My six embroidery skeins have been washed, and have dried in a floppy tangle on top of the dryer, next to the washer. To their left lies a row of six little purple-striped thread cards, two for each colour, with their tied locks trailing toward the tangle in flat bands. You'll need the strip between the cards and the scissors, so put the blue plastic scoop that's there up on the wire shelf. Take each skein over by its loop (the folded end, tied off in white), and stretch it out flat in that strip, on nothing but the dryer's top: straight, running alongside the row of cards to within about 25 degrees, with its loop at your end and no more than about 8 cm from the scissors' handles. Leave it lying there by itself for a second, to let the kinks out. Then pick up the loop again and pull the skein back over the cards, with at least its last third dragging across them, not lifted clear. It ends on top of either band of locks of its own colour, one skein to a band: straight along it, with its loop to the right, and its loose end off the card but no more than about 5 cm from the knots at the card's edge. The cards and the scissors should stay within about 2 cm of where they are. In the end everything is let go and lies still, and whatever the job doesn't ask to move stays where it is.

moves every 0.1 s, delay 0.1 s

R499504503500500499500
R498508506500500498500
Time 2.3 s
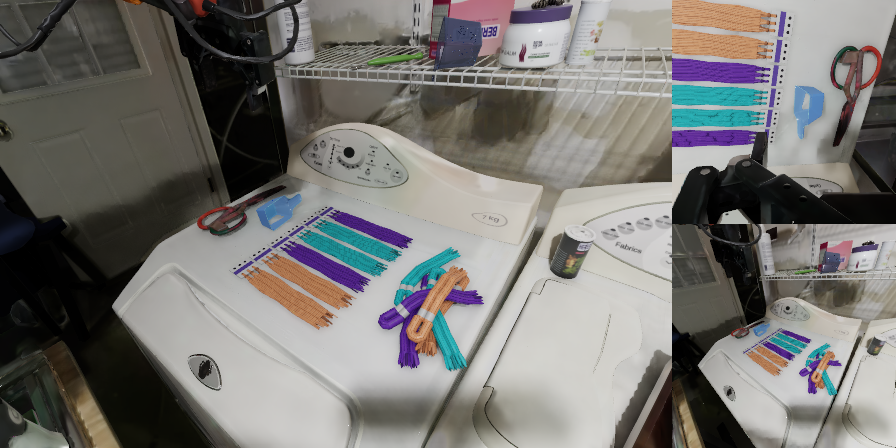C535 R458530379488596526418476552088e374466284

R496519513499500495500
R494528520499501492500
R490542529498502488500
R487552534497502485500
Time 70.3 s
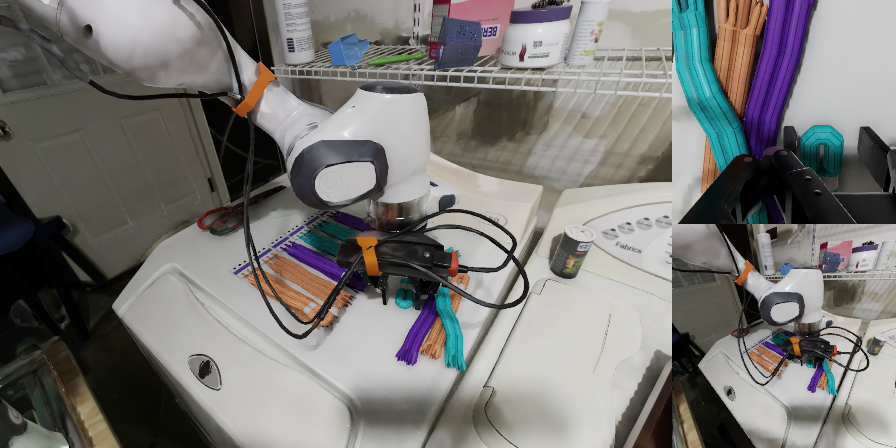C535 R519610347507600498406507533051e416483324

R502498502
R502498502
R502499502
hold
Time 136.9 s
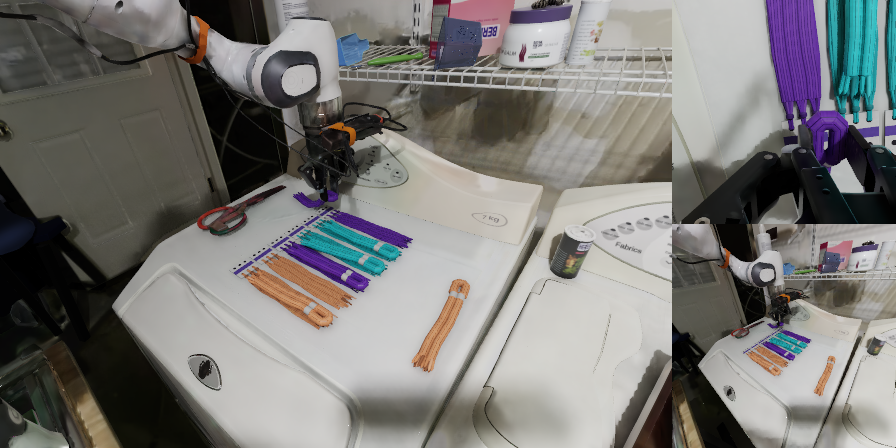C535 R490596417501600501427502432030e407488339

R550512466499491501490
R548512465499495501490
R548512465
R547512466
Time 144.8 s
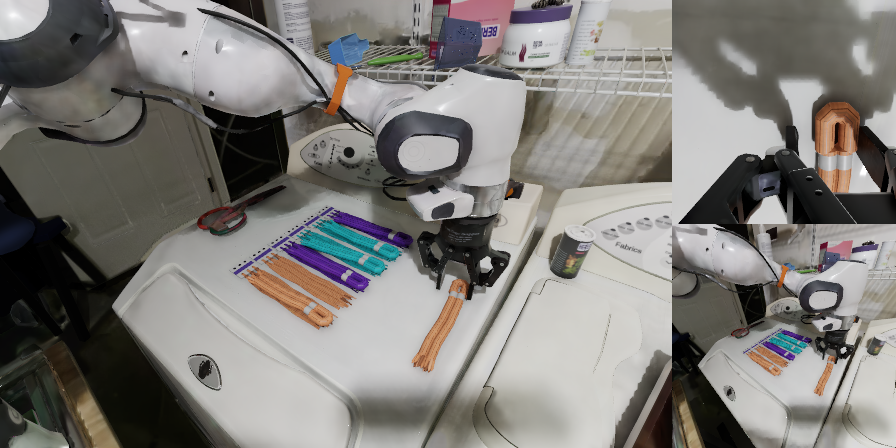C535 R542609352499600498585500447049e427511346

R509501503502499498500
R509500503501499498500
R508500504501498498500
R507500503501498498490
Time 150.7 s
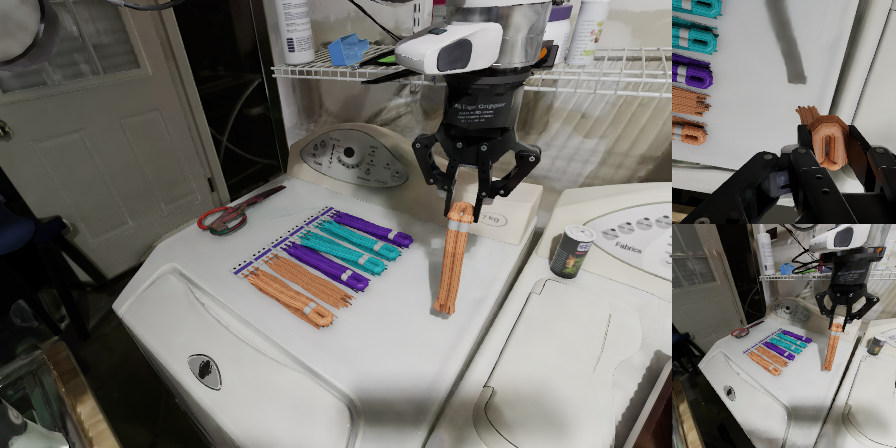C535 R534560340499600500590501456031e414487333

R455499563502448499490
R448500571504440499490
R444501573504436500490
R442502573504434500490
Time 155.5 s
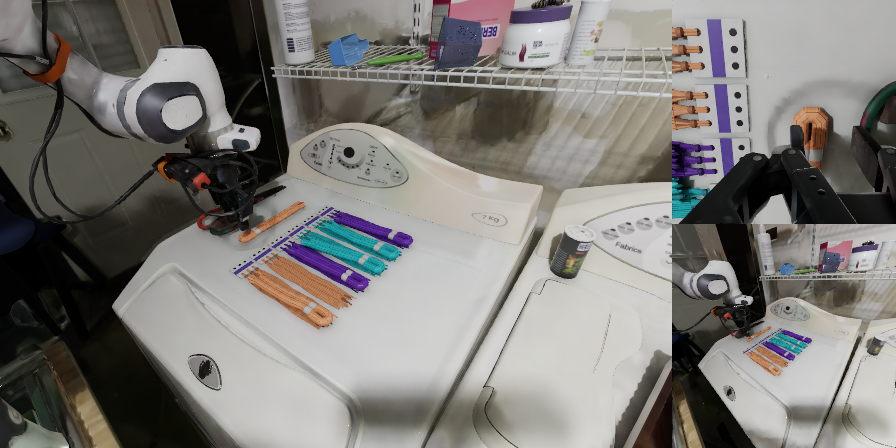C535 R437600401501600502425499566042e387469315

R501500498
hold
R501499502
R501499502
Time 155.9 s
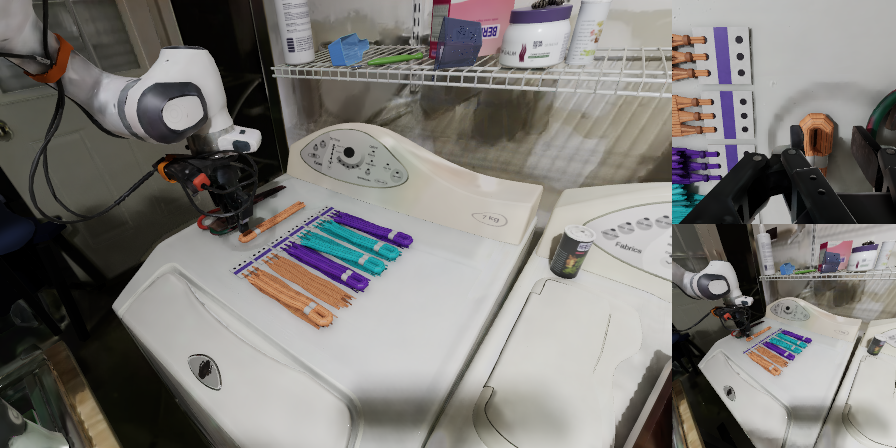C535 R437601400500600500425500566042e387469315

R501499502
R501499502
R501499502
hold
hold
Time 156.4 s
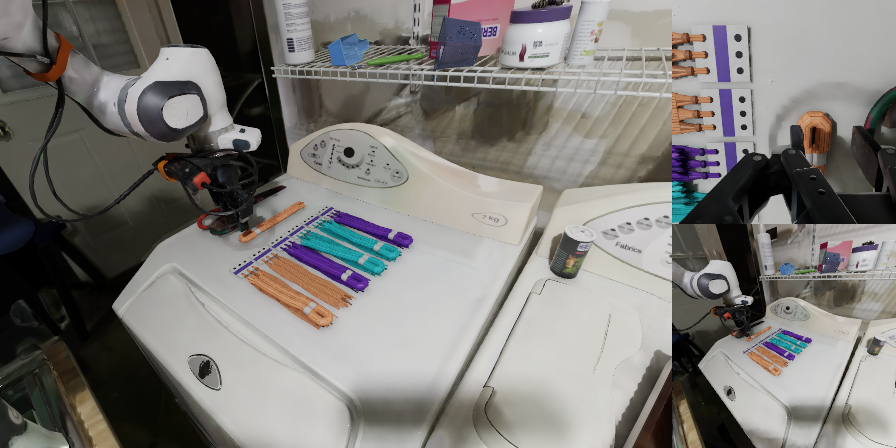C535 R437600401500600500425500566042e387469315

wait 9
R503508502
R505515503
R508521505
R510524508501501500500
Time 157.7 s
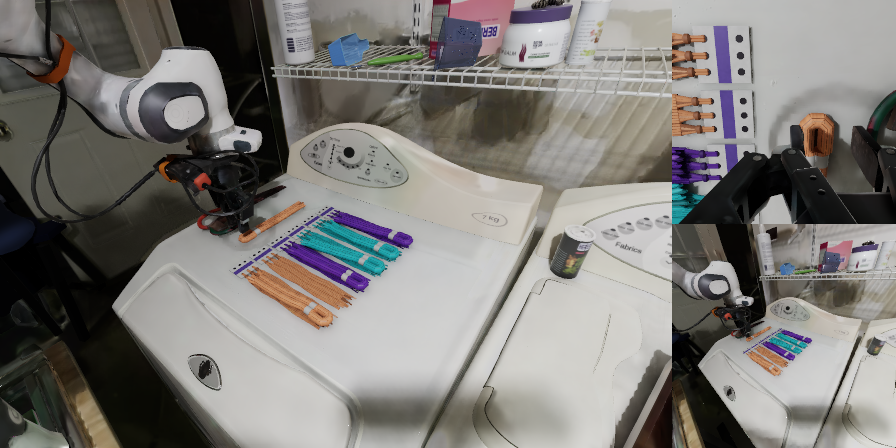C535 R437602400500600499425501566042e387470317

R509522509
R507519509503500500500
R505514508503500501500
R504509507504500501500
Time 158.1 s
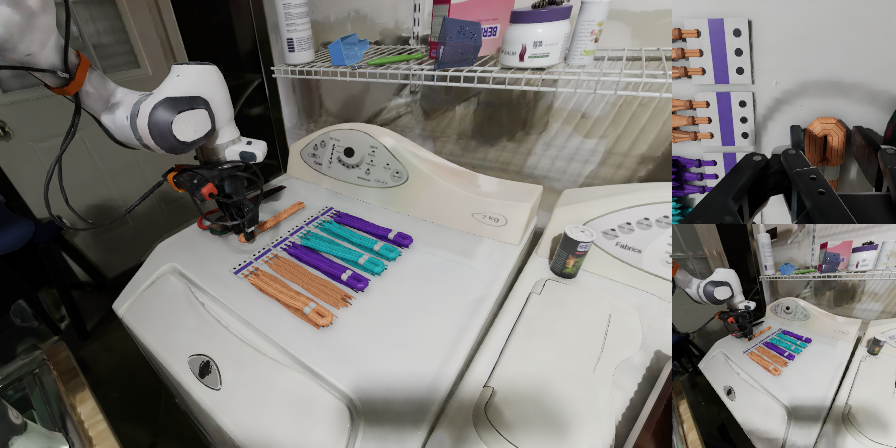C535 R439607401501600497426503567042e387471322

R503505506504499501500
R502502506504499501500
R502501506504499501500
R502501506504499501500
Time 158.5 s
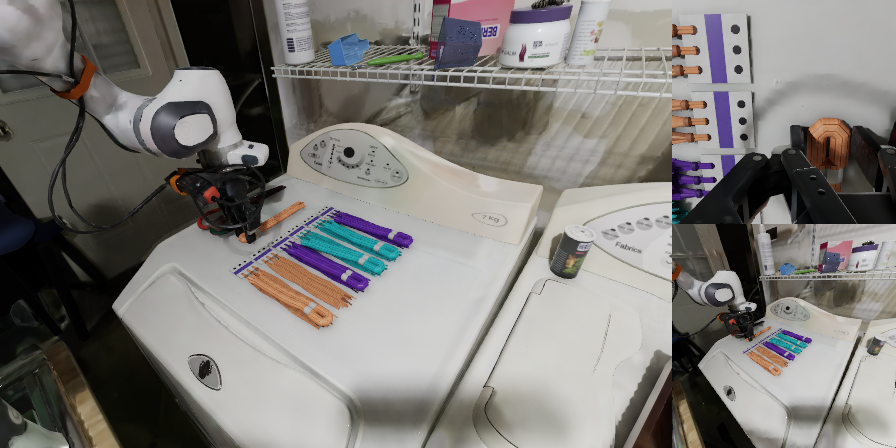C535 R439609401501600497426503567042e387472324

R502502505504499501500
R501502504503500501500
R500502502502500501460
R499502501501500500460
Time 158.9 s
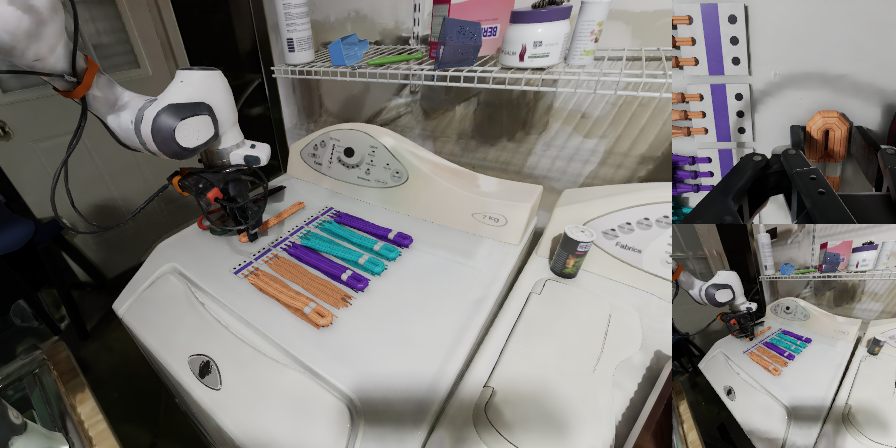C535 R440609402500600500425500567040e387472324

R498501500500500500462
R498501499500500500470
R500492493500496500470
R501483488500491500470
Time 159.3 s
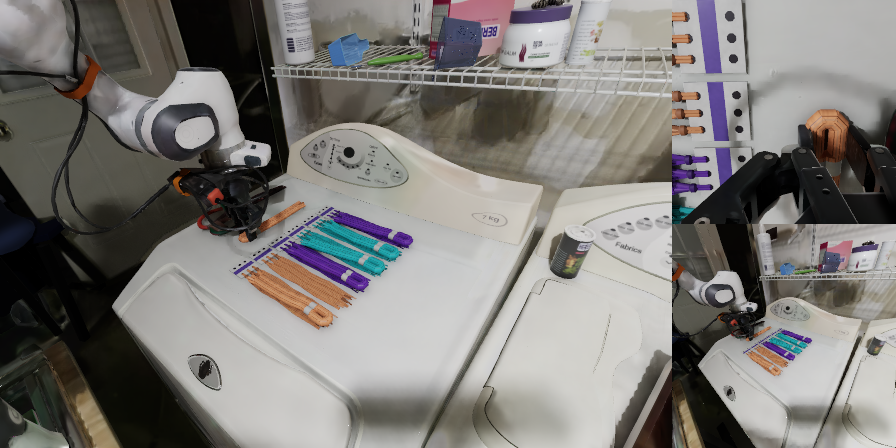C535 R440609403500600500425500566030e387472324

R503471477500478500490
R504459466500466500490
R502459458499456500490
R499462455499450501490
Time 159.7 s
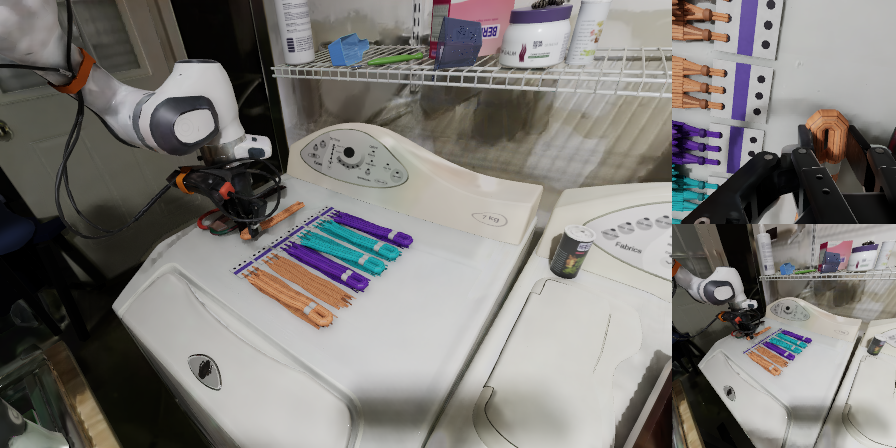C535 R442604400501600501412501548030e388471319

R497473456499447501490
R496483458499446501490
R498490460498445500490
R500494462498445500490
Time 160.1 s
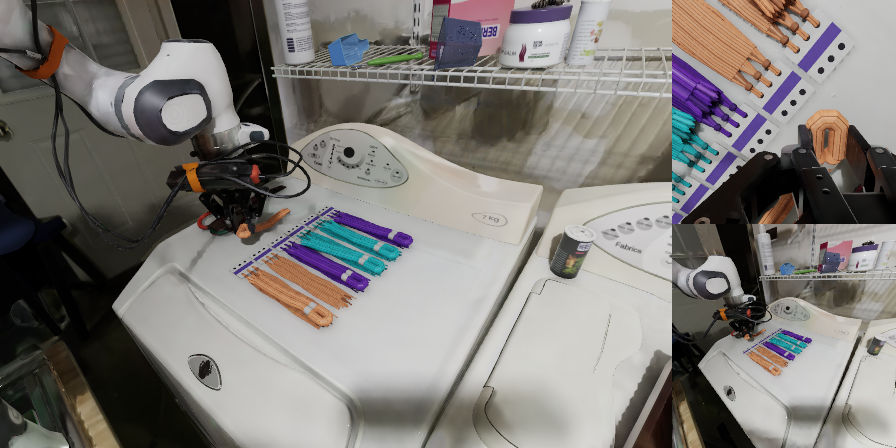C535 R444597390500600502400500497030e388468307

R508495462498446499490
R516495461499447499490
R530494462499456500490
R541493464499465500490
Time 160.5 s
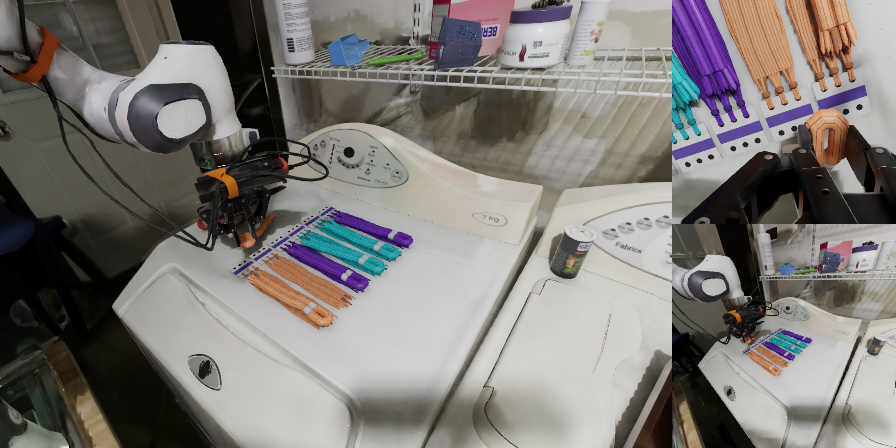C535 R447598382500600501416501446030e388467301

R548496465499476500490
R552498468499485500490
R554504469499491500490
R554510471498495500490
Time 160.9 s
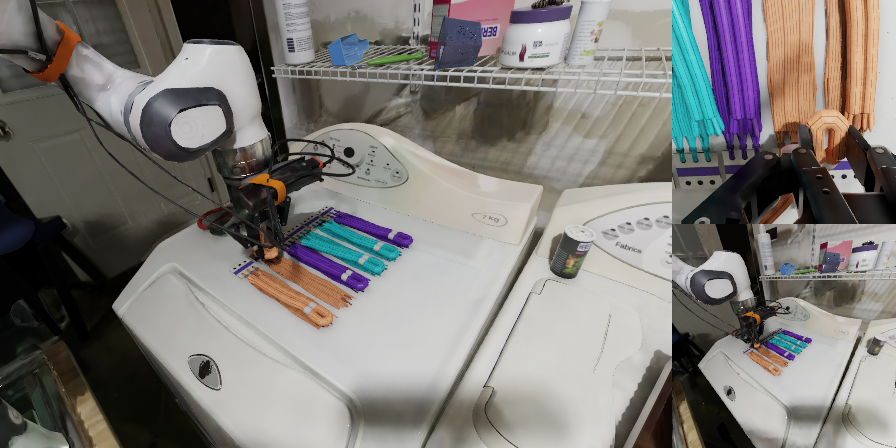C535 R461597371500600502432502427030e390467300

R555516471498497500490
R555519471498498499490
R554520471497499499490
R553519471497499498490
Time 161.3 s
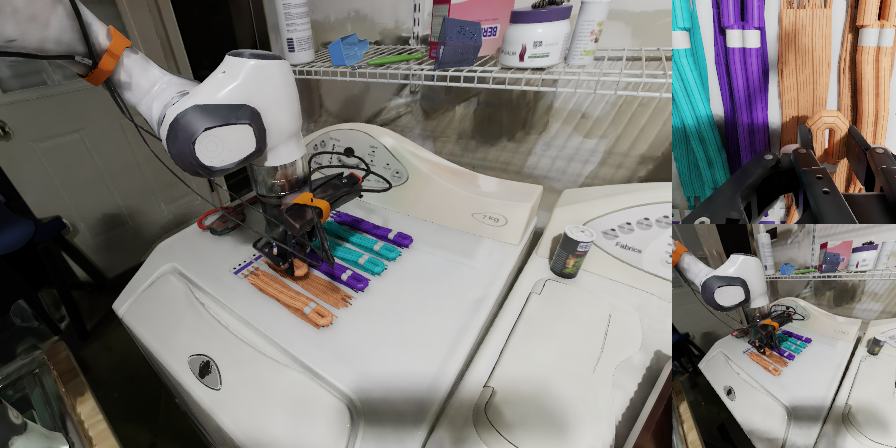C535 R475601362499600503434501425030e394469307

R547515473497500499490
R542511475
R533507481
R526503487
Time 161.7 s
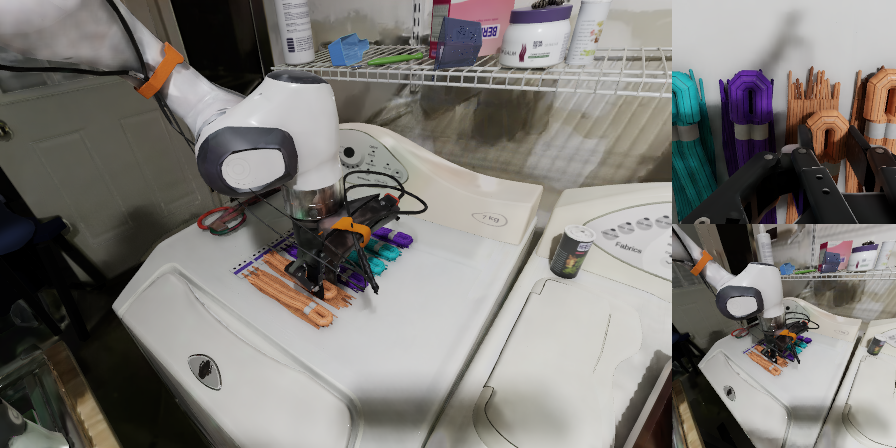C535 R487606353500600501434501425030e398472316

R516500495
R509498500
R504497502
R502497503
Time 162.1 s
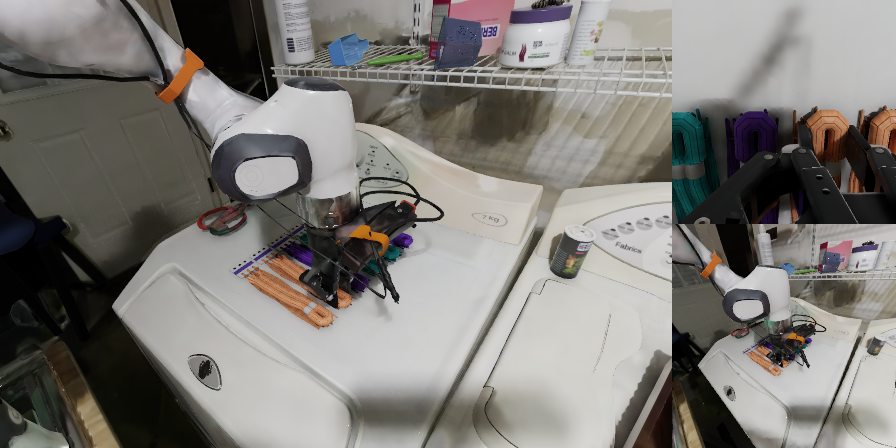C535 R492608350501600500434500425030e400474319

R501497502
R500498500
hold
hold
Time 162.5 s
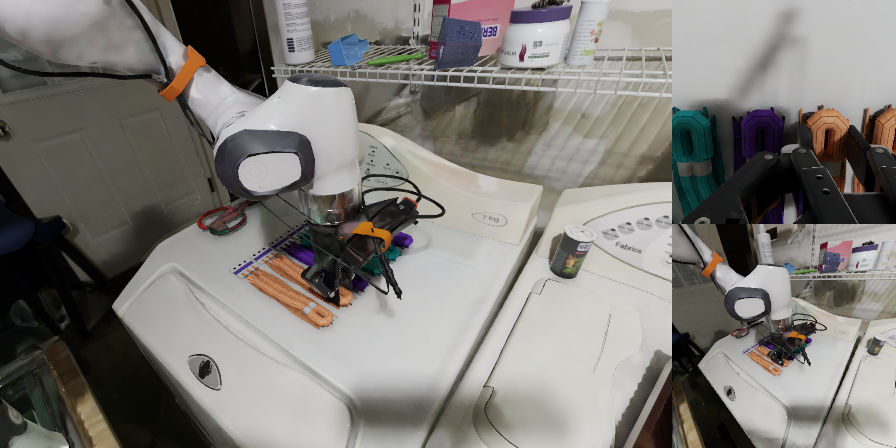C535 R492607351500600500434500425030e400474320

hold
R499500500500500500514
R499500500500500500513
R499493500500500500513
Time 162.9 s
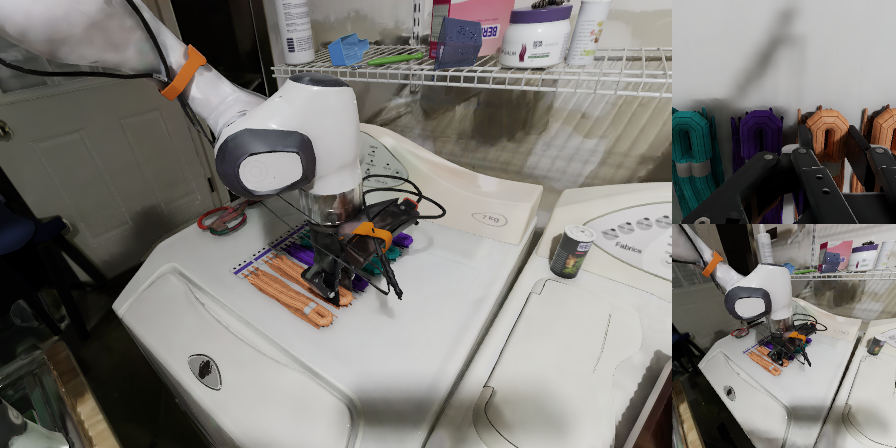C535 R492607351500600500434500425033e400474320

R499485500500500500506
R499464502
R497445502500502499500
R493429509500507499508
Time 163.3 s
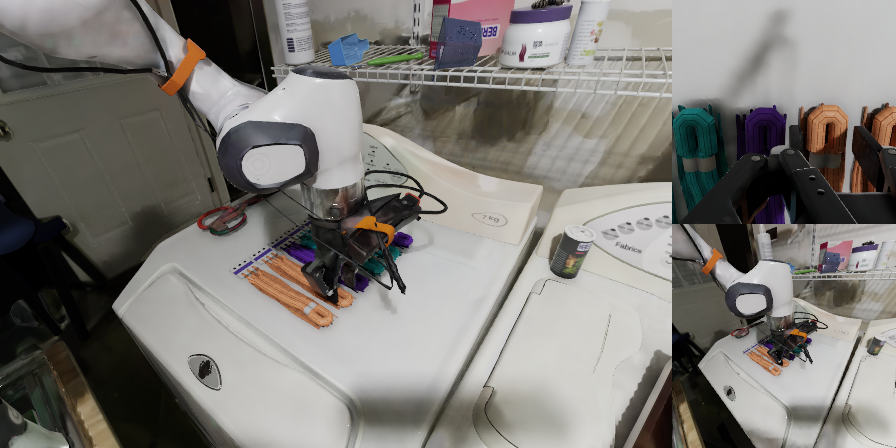C535 R493603351499600499434499425043e399473318

R487421516501511499508
R481422525502517499516
R478426530501521499510
R476432535500524499519
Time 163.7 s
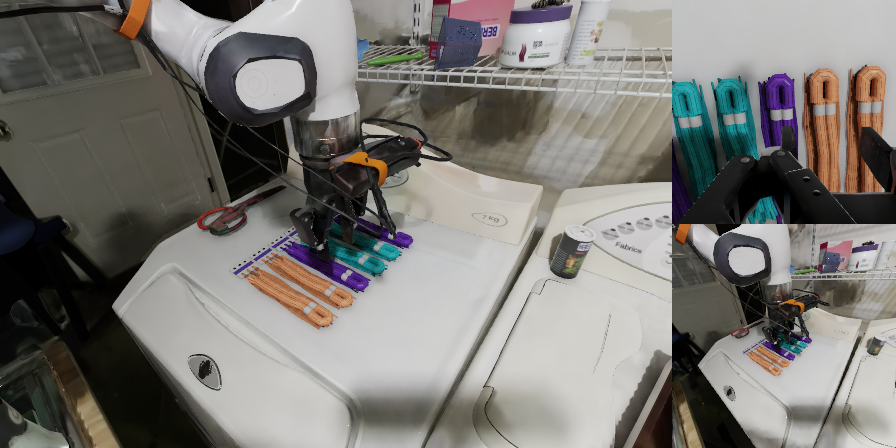C535 R492582357499600500427500432058e395469306

R476436539499526499512
R478440539498526498520
R481443537498526498511
R487455527497522498514
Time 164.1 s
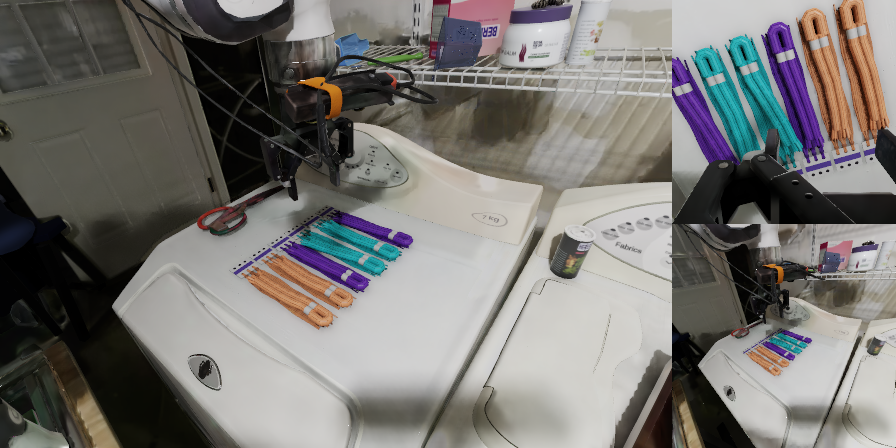C535 R484563370498600502413499451078e392467300

R492466518497517498506
R497481507497511498500
R500491501497507497500
R501497497497505497500
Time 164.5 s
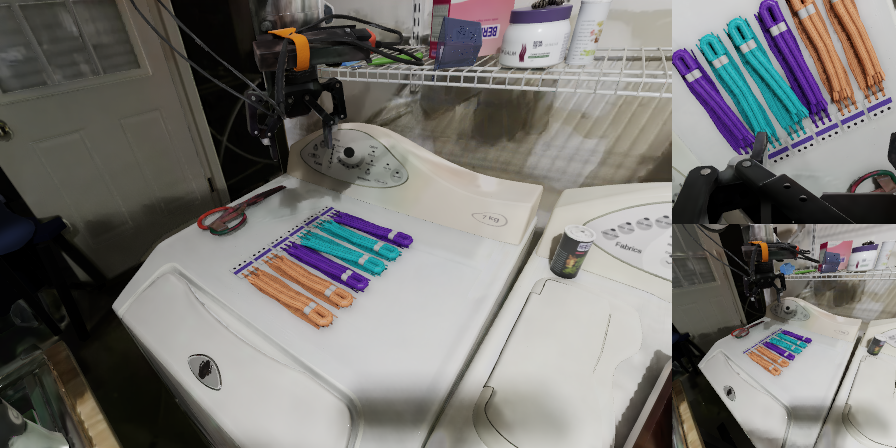C535 R481553377498600502407499464087e391467300

R501499497497504497500
R501499496497503497500
R501499497497502497500
R500499498498502498500
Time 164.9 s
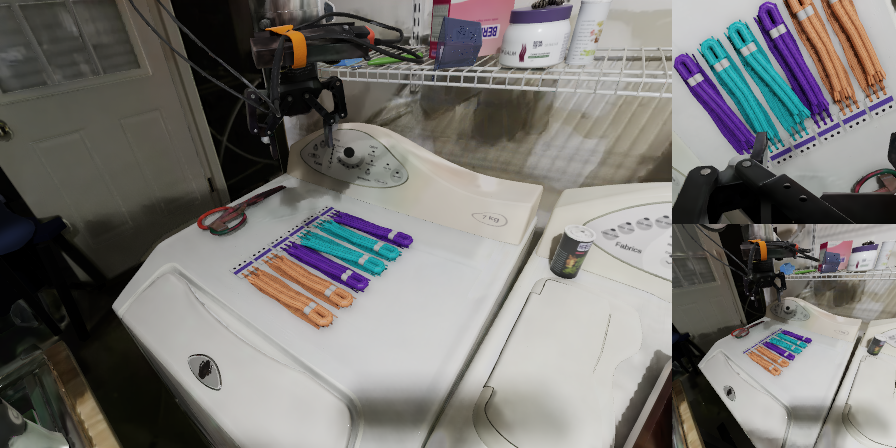C535 R482553376499600501406499467087e391467300

hold
hold
R500499498
R500500498
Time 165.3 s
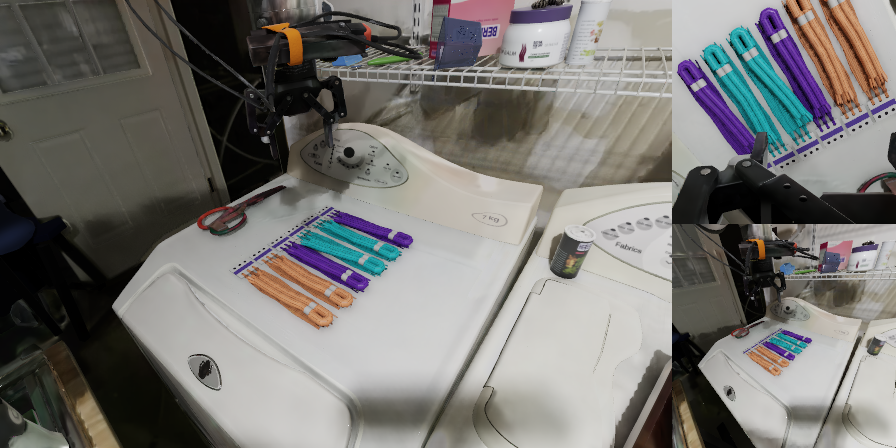C535 R482552376500600500405500468087e391467300

hold
hold
hold
R498501500
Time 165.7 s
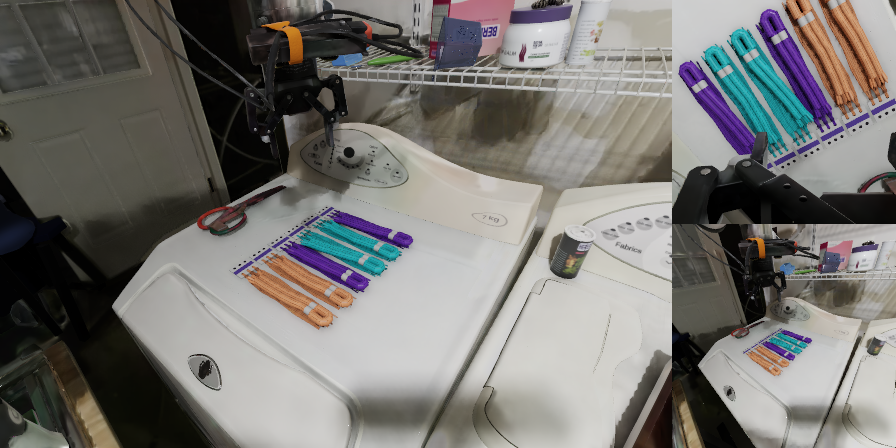C535 R482552376500600500405500469087e390467300

R498501500
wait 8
R501505502500498500500
R501509503500496500500
R501521506500493500491
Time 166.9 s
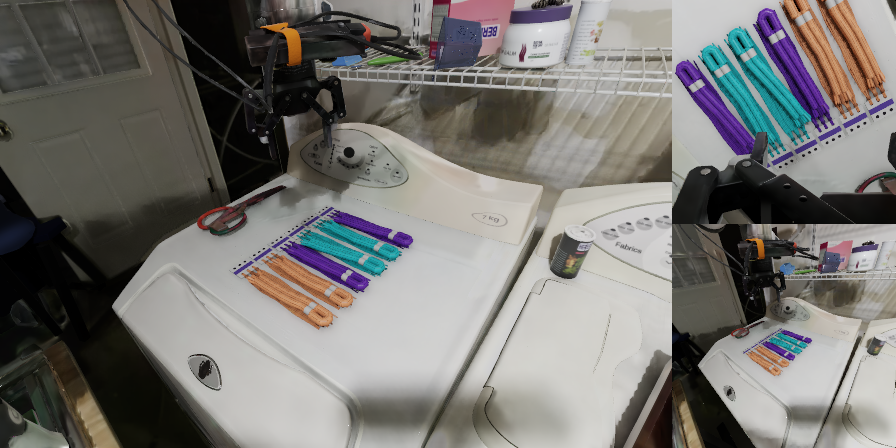C535 R481553376500600500405500468087e390467299

R502531510501490499491
R504547516501486499483
R505560520501482499490
R505570524501480500480
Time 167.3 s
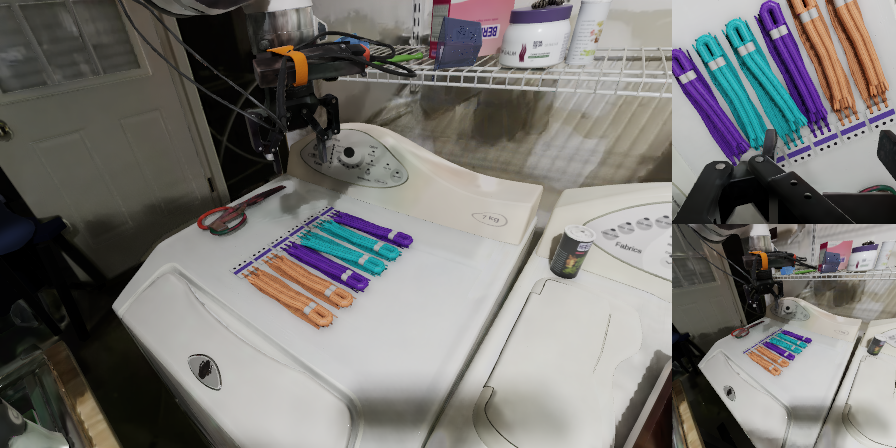C535 R480560377500600500409500458072e391467301

R506577525501478500489
R507577525500478500480
R508575525500479500489
R508565523501482500483
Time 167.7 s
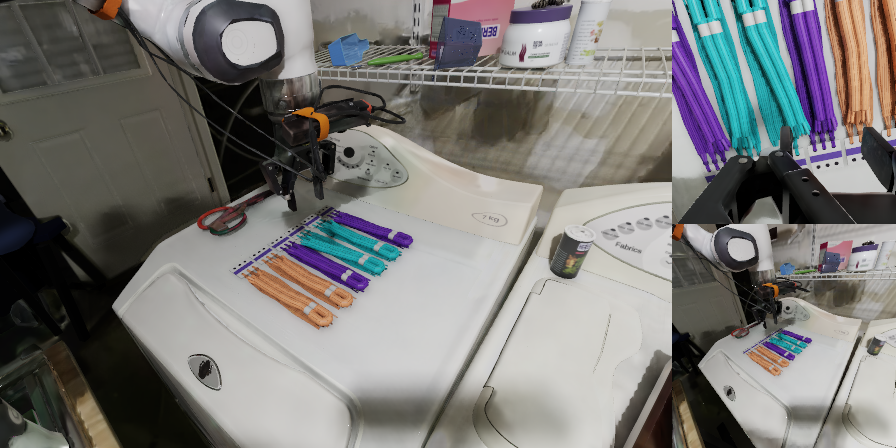C535 R479581383500600500421500439051e393470312

R509556520501484499493
R510542514501488499492
R510531511502492500500
R509519508502496500500
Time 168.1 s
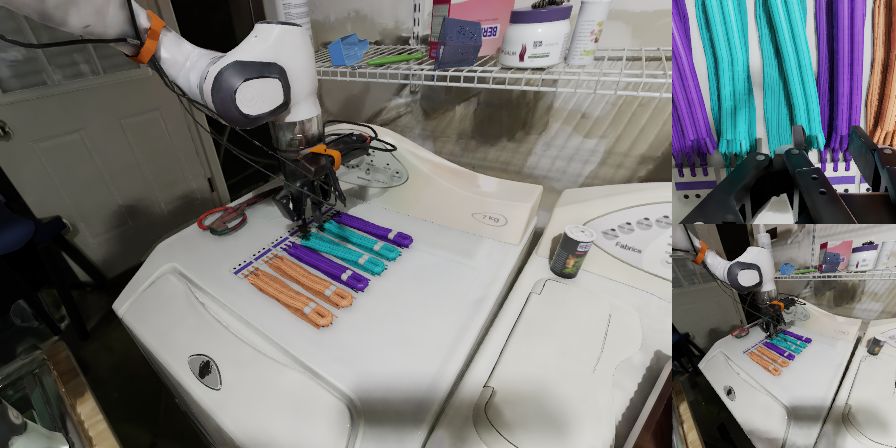C535 R479596387500600498432499427038e395474324

R509511506503498500500
R509506506
R508505506
R508505506
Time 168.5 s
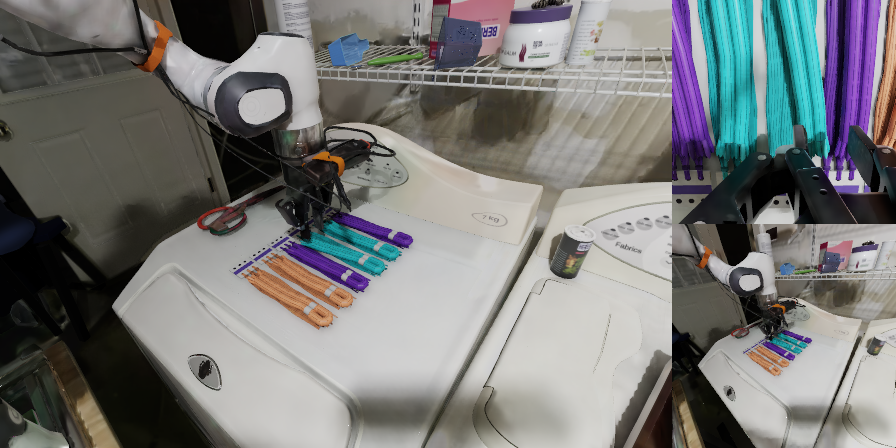C535 R479598388501600498435499424037e396475326

R507505506
R507505504
R506504503
R504503503
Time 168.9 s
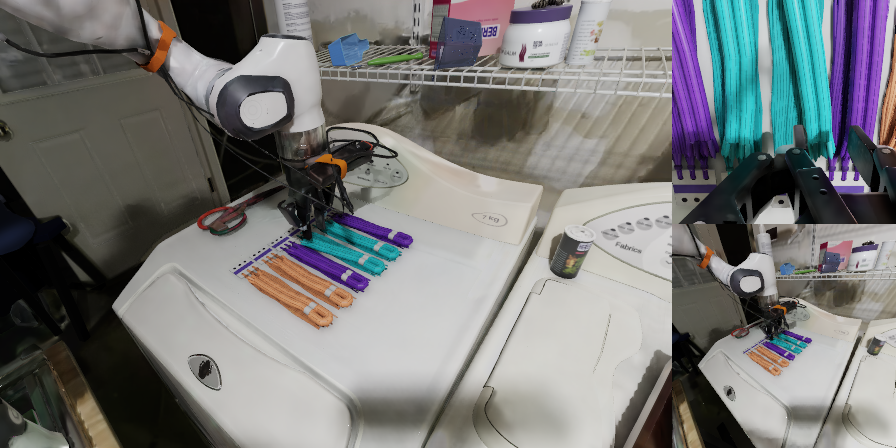C535 R480599388500600501434501425037e396475326

R502501503
R501500502
hold
hold
